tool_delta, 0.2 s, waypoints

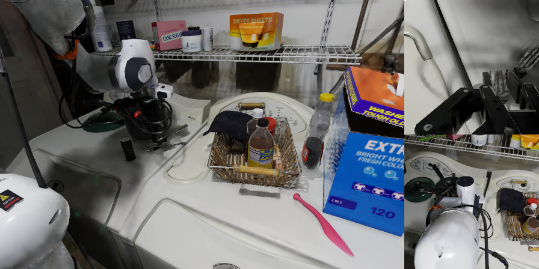R -190 406 659, 2 100 0, -69 1 72, 24. Camera 463, -3 51 86, 100 6 0

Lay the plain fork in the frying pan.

R501501494499501500476
